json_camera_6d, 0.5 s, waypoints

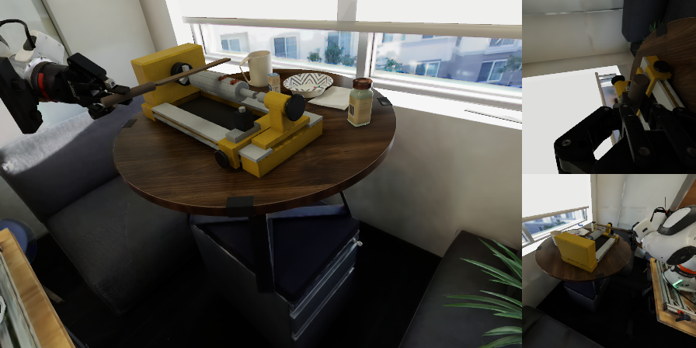R -267 -152 562, 97 21 -12, -6 70 72, 20. Camera 370, -11 -79 -60
{"arm": {"position": [-0.267, -0.152, 0.562], "rotation": [-0.233, 0.688, -0.688, -0.056, 0.696, 0.715], "gripper": 0.020}}

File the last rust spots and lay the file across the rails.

{"arm": {"position": [-0.288, -0.128, 0.548], "rotation": [-0.228, 0.710, -0.666, -0.084, 0.667, 0.740], "gripper": 0.000}}
